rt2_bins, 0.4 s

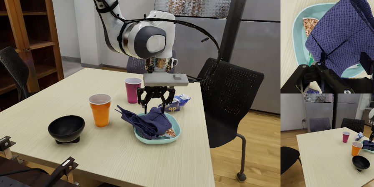R 551 -223 91, 0 0 -100, -43 90 0, 64. Camera -3 -340 435, 86 27 -43, 32 -95 4

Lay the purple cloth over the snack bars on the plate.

0 128 128 128 128 128 128 72
